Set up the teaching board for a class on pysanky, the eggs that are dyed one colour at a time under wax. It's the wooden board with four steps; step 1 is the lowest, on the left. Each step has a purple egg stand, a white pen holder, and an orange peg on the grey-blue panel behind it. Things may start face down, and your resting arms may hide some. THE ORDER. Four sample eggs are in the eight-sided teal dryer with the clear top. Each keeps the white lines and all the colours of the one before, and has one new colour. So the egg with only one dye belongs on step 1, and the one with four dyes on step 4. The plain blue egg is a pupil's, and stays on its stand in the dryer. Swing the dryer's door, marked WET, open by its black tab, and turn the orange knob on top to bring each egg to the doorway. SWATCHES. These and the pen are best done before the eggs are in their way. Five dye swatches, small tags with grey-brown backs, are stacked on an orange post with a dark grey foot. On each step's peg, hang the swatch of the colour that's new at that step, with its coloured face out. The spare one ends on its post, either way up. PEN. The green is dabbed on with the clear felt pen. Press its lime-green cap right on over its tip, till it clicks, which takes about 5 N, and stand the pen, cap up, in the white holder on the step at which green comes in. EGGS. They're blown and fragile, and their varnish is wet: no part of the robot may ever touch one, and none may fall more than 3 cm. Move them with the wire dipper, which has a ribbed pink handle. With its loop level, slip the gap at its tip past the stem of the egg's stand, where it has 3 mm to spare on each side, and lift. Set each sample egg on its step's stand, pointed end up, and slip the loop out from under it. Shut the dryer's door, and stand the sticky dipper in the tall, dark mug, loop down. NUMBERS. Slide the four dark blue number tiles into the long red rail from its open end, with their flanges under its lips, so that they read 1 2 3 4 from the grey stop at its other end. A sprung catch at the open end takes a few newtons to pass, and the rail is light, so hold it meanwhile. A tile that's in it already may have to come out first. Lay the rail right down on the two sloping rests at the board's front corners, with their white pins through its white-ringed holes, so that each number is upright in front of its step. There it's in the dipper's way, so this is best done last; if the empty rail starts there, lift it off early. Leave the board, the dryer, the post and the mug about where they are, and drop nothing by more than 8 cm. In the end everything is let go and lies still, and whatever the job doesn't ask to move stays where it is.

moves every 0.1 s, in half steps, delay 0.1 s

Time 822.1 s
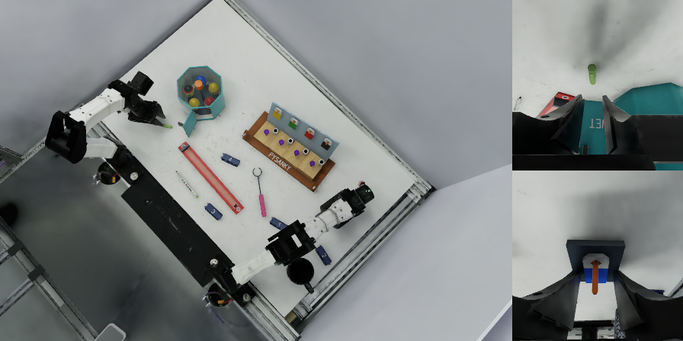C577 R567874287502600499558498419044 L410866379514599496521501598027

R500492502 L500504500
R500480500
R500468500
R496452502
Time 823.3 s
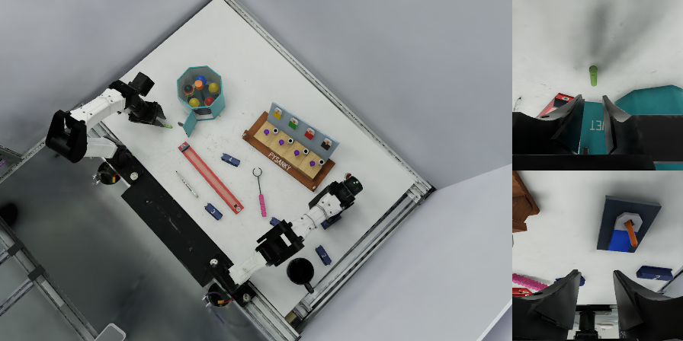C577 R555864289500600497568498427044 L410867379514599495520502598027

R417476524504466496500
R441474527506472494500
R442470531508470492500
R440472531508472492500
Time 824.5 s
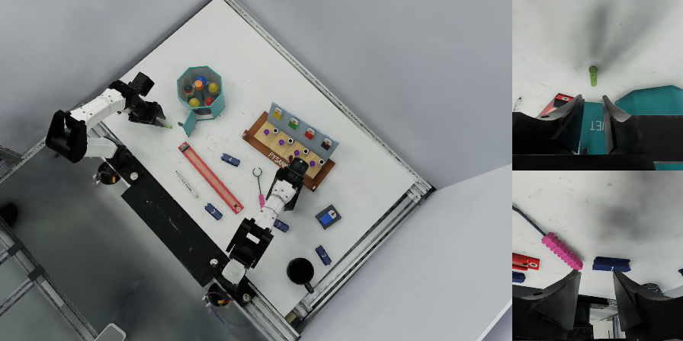C577 R521862298500600496592498462043 L410867379514599495520502598027

R420480530508468496495
R433480525508472496500
R431480524508472496500
R431480524508472498500
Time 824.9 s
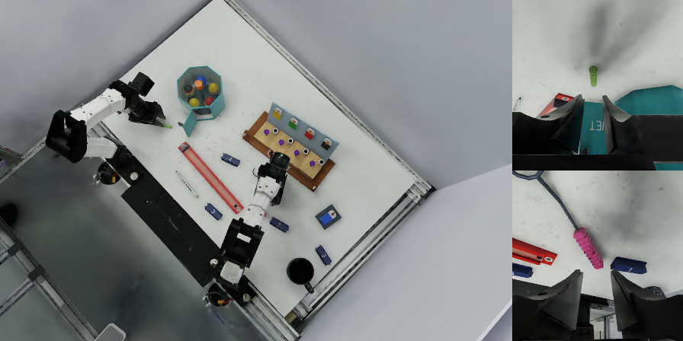C577 R510862301501600496597498476038 L410867379514599495520502598027

R418480528508470498500
R431482524506474498500
R427482524506474498495
R427480522506474498495
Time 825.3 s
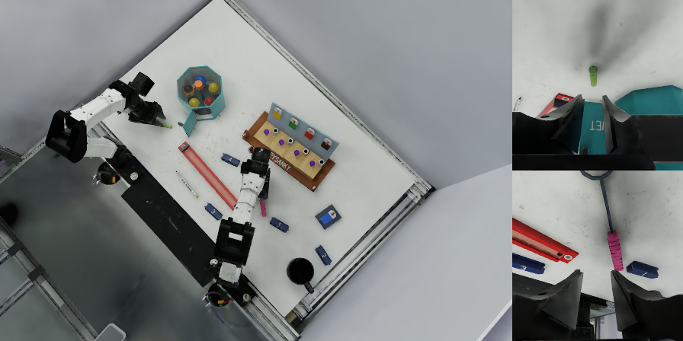C577 R499862305502600497600498491037 L410867379514599495520502598027

R417480526506472500500
R429480522506476500500
R429480524506478500500
R429480526506478500500
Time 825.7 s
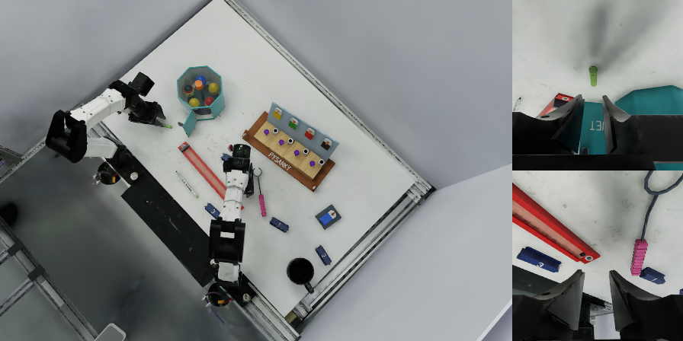C577 R487862307502600497600498506033 L410867379514599495520502598027

R414480532508474500500
R426480530506478500500
R424486528504478500495
R426488528502478500495
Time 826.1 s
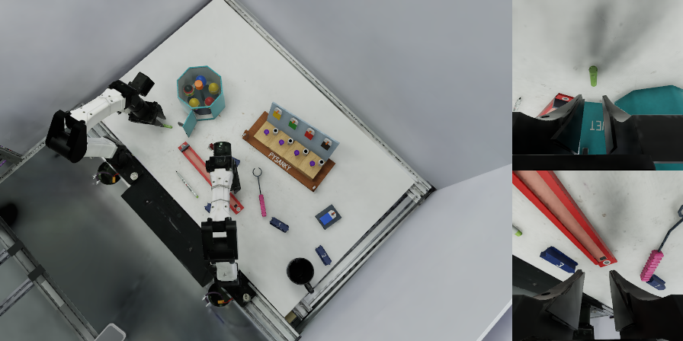C577 R476861310502600500598498521032 L410867379514599495520502598027

R414490528500474500500
R427488522500478500500
R427488522500478500500
R427486520500478500500
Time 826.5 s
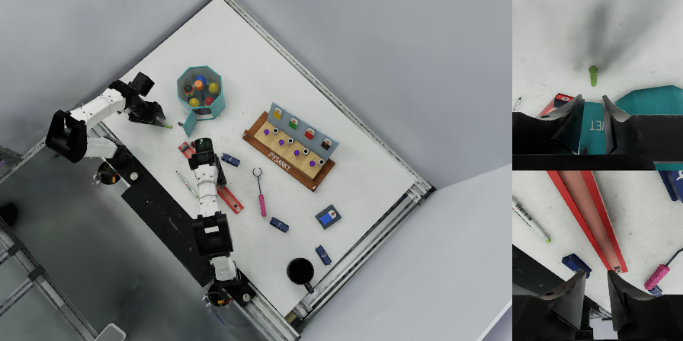C577 R465861314502600501594498534029 L410867379514599495520502598027

R415486526500472500500
R427488520500476500500
R425492518500474500500
R431494516498474500500
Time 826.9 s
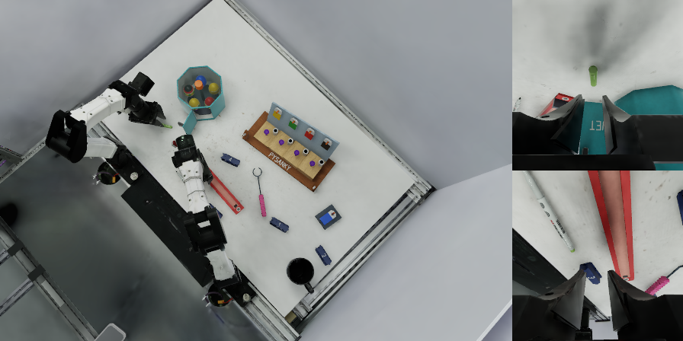C577 R453861317502600501589497545029 L410867379514599495520502598027

R425494520500472500500
R443494515500478500500
R450496507498478500500
R462496508498482500500
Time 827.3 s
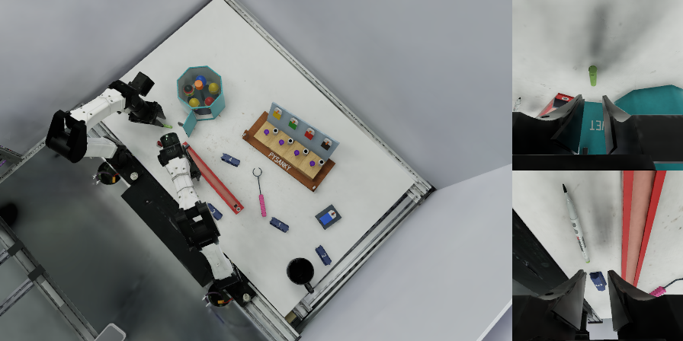C577 R444862320502600501584498554029 L410867379514599495520502598027

R459496512500482500500
R459500510500482500500
R468496504500486500500
R476496505500488500500
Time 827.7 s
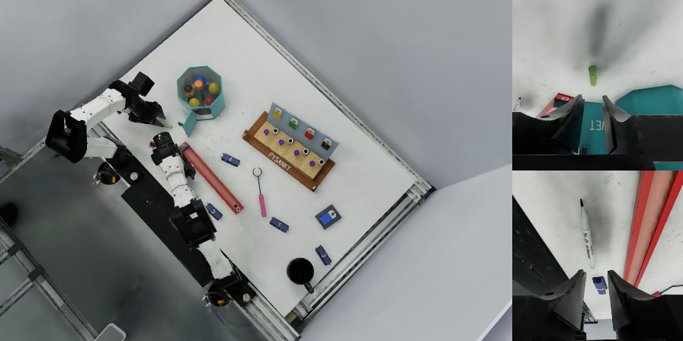C577 R439864322502600501580498560029 L410867379514599495520502598027

R482496507500490502500
R480498507500490502500
R476500507500490502500
R476498505500490502500
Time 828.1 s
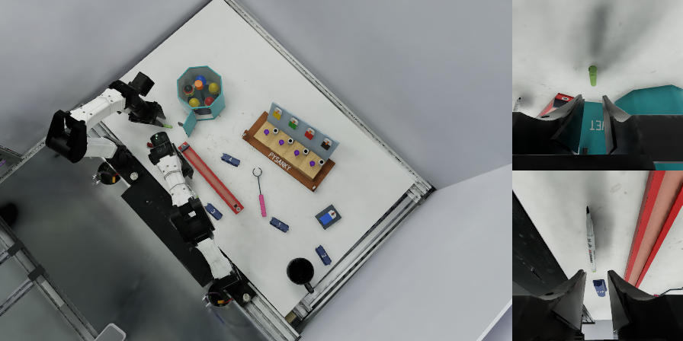C577 R437865322502600500579498562029 L410867379514599495520502598027

R480498503502492502500
R484500503502494502500
R488498503502494502500
R488498503
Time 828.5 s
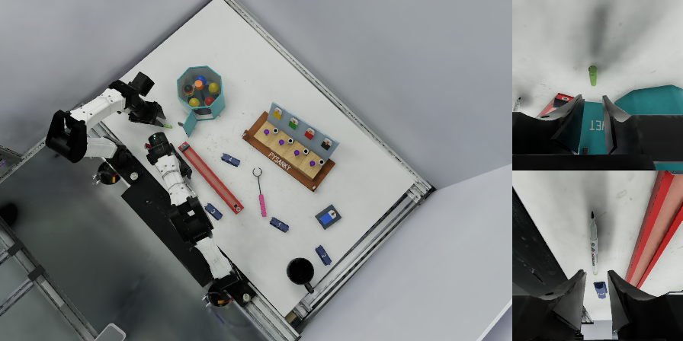C577 R436866323503600500577498563029 L410867379514599495520502598027

R488498503
R488498503
R488498503
R490498503
R492498504
R494496506
R496494506
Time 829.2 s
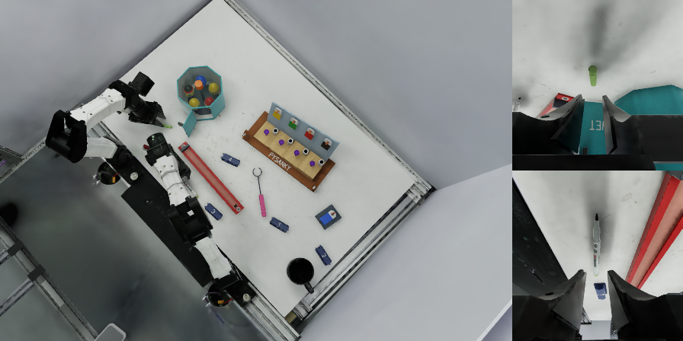C577 R435866322502600500576498565029 L410867379514599495520502598027

R498496504
hold
hold
hold
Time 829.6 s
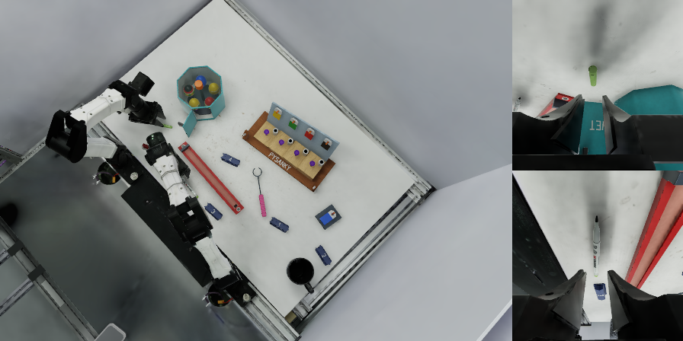C577 R435866323502600501576498565029 L410867379514599495520502598027

R500504500 L500504498
R500508500 L502508498
R500518498 L502518498
R502528498 L504528498
R502538494 L504540496
R505546490 L503546490
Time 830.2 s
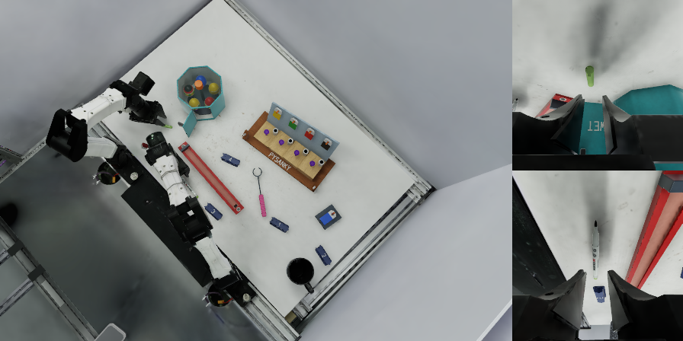C577 R434866324501600503576498565029 L411868380514599496520501598027

R507546488 L501544490
R507536490 L500532492
R507530490 L500528494
R505528490 L498528492
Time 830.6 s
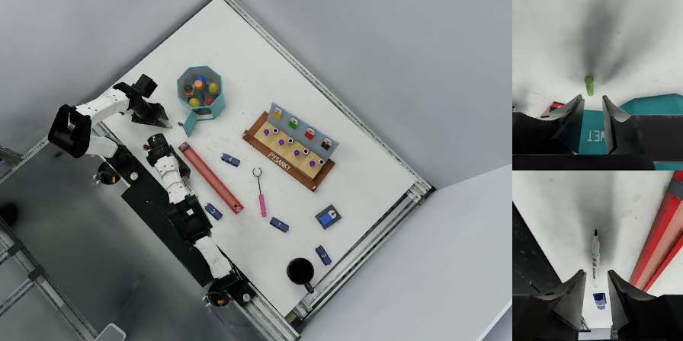C577 R434871324501600503576498565029 L412872380514599496521501598027

R507532488 L499532488498496500500
R507532486 L497530488
R507530486 L497526488
R507526486 L499524488
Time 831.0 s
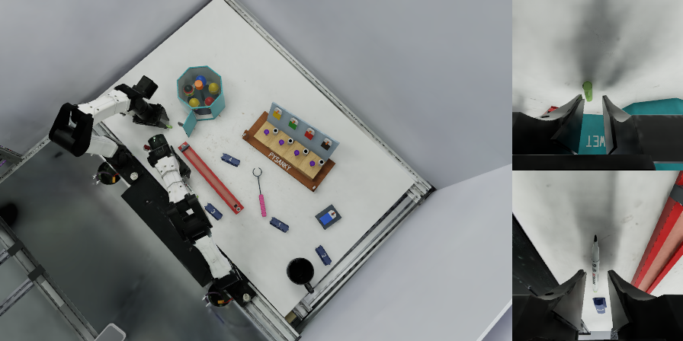C577 R434873324500600503576498565029 L412875380515599496520501598027

R507522486 L499520488
R507520486 L497518486
R507518484 L495516486
R509516484494502498500 L495514486
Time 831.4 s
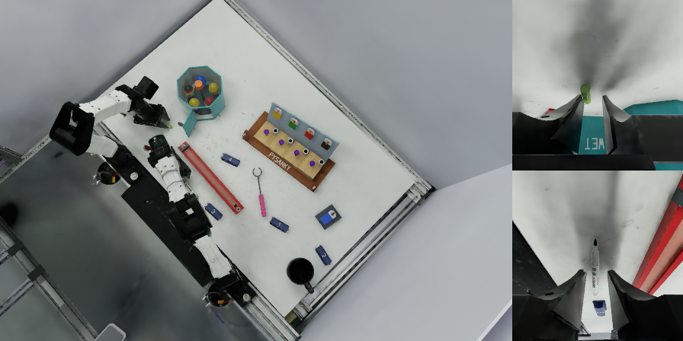C577 R434874325500600503576498565029 L413876380515599497520500598027

R509516484494502496500 L493514484494498502500
R509514484494502496500 L493514484494498504500
R507512486 L495512486
R507508490 L499508490
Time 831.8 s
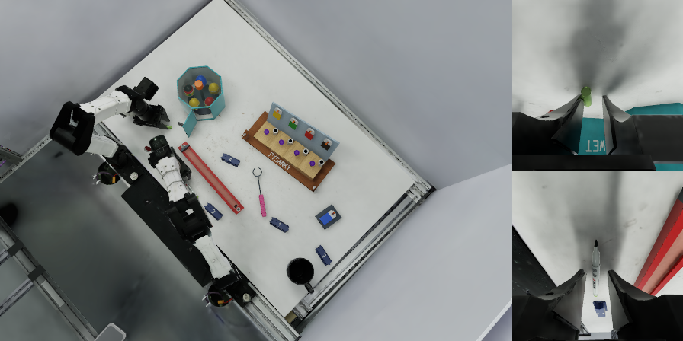C577 R434876324501600502576498565029 L412877379515599496519501598027

R504504494 L498504496
hold
hold
hold
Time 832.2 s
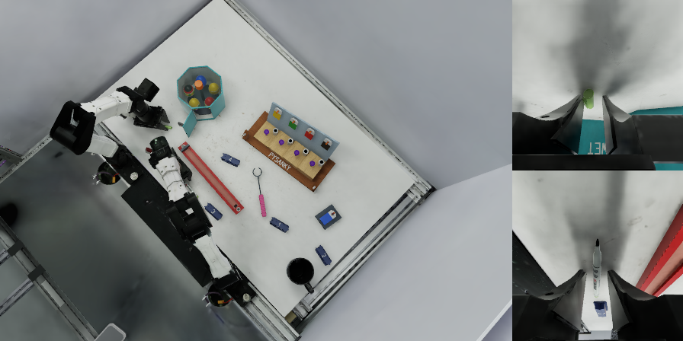C577 R435877323502600501576498565029 L412877378514599495519502598027

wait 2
R500498500 L500500500
R500498502
R500496500
R500496502
R500496502
R500496502
R500496502
R500496502
R500496502
R500496504
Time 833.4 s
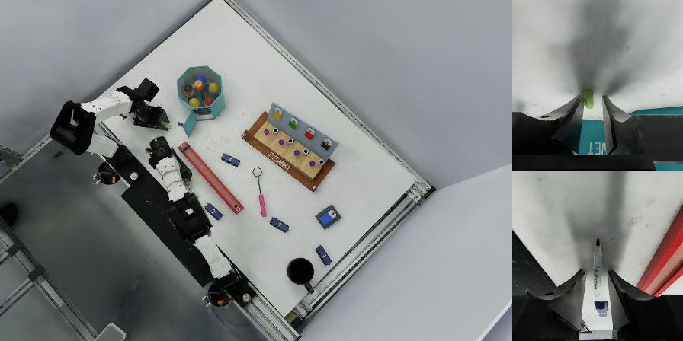C577 R435876322502600500576498565029 L412877378514599495519502598027

R498496504
R498496506
R498496506
hold
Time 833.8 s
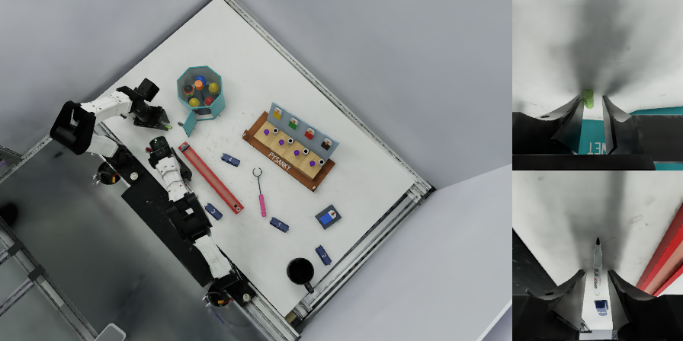C577 R435876322502600500576498565029 L412877378514599495519502598027

hold
hold
hold
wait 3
R500500500502500500472 L500500498500502500473
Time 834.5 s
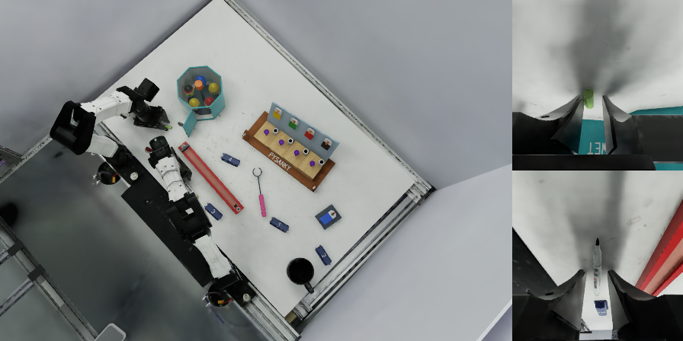C577 R434876323502600501576498565029 L412877378514599495519502598027

R500500500502500500472 L500500498500502500473
R500500500502500500484 L498500498500502500483
R500500500502500502492 L498500498500502500491
R500500500502500502492 L498500498500502500491
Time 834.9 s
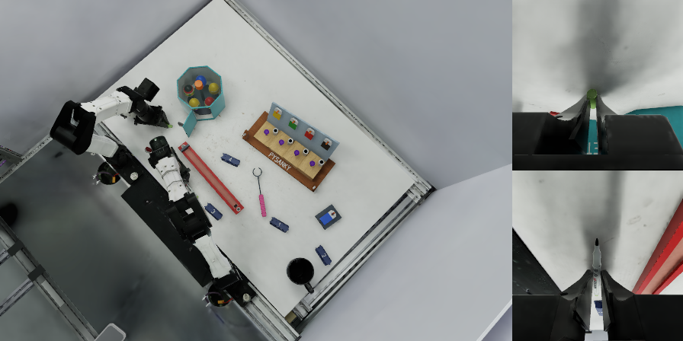C577 R434876323502600501576498565009 L412877379514599496519502598009

R500500500502500502492 L498500498500502500491
R500496500 L498494498
R502492498 L498490498
R502480498 L500478498
R502468498 L500468496502502498491
R502454504502502508492 L502450496506506498491
R504438508501502514492 L510432503510512495491
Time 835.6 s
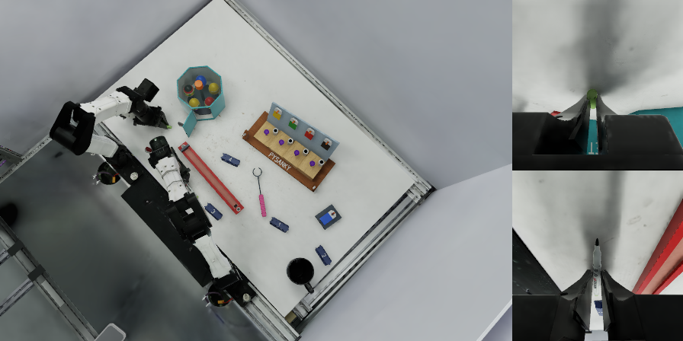C577 R435876323502600500576498565009 L411877378514599494519503598009

R503420518503504524492 L516418505516520493491
R501406524504506534492 L520412505520526493491
R506402532504508546492 L520412499524534491491
R506404534503510552492 L520416495528538491491
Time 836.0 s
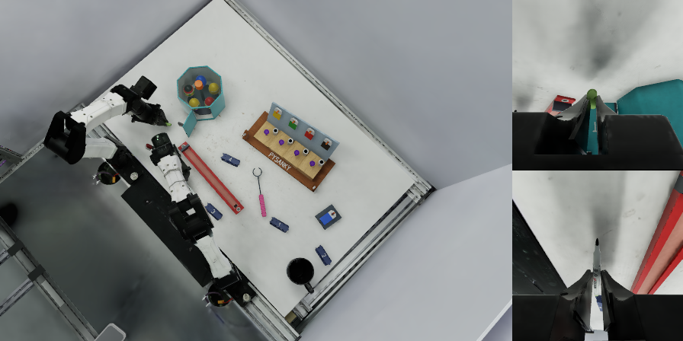C577 R435871324494600500578505562009 L413867378517599500526496597009

R502412534503508558492 L520420495532542492491
R498416532503506562492 L522422495534546492491
R492416532503504564492 L524422499537546490491
R490410536507504566492 L524424503539546488491
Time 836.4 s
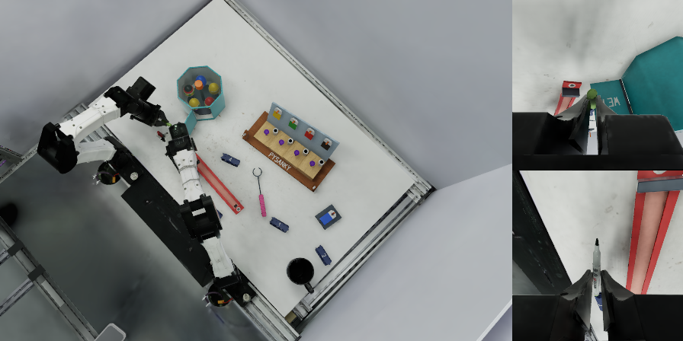C577 R437864329472596500580524555009 L416858376522597508543483589009

R488406537508506569492 L526426503541548488491
R488406535508506569492 L526426503543548488491
R488404537508506569492 L530426504543548486491
R488400541510506569492 L530426506543548486491
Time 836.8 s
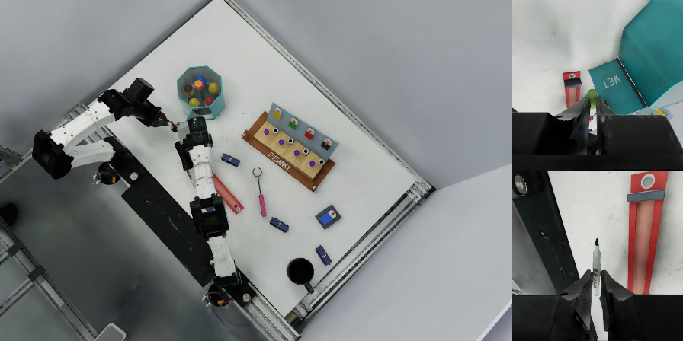C577 R439857333448585501575545548009 L419850374530594516559468574009

R486404539511504567492 L532426506545548484491
R488416533509504565492 L536424508547548482491
R488428529507504556492 L538424508547548480491
R489438527507502550492 L541420512549548478491
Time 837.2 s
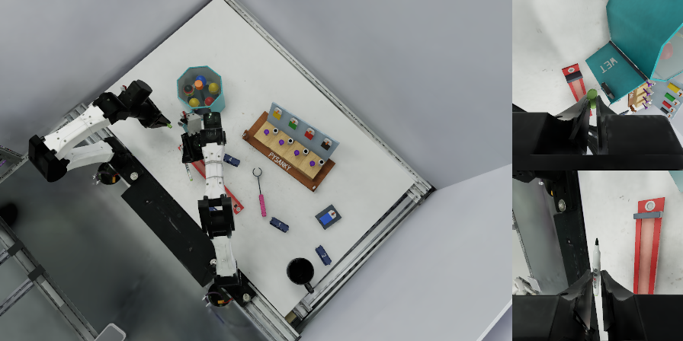C577 R439848338428569507564562546009 L421845372538590521572457555009

R491450524506502540492 L543420512549548477491
R491458520504502534492 L548420510549550477491
R493468516503500526492 L548420508549552475491
R495476514503500520492 L550420507549552473491
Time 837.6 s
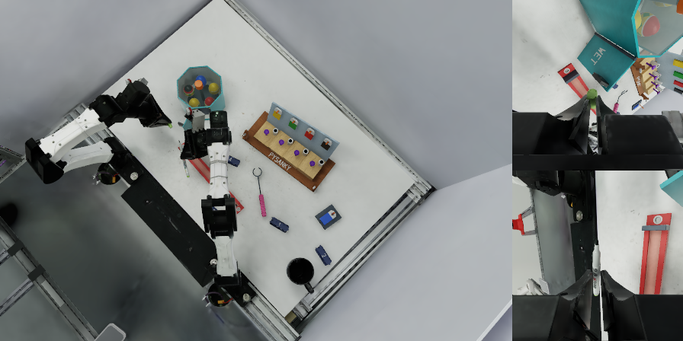C577 R438843340419559509555569546009 L424840372546585526579447531009

R497480512503500516492 L550424503547550472491
R499482512503500514492 L550426497545550472491
R499482512503500514492 L547438490541544474491
R499486510501500512492 L545446486537538476491
